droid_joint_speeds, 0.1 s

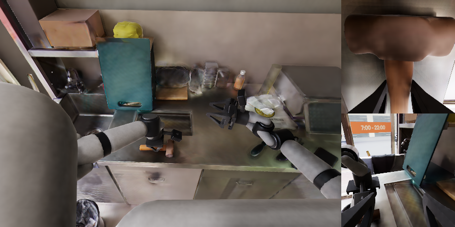R joints 0 41 -14 -98 35 -14 -57, 530 -100 209, 35 94 0, 94 -35 0, 58. L joints -28 30 -56 -90 -36 41 -67, 486 118 19, 0 0 -100, -100 5 0, 28. Torso joints 720. Base. Camera 65 63 660, 70 -1 -71, -1 -100 1

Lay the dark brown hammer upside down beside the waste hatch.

[0.00, 0.00, 0.00, 0.00, 0.00, 0.00, 0.00, 0.34, 0.01, -0.01, 0.00, 0.05, -0.02, 0.00, 0.00, 0.42, 0.000, 0.000, 0.000, 0.00]
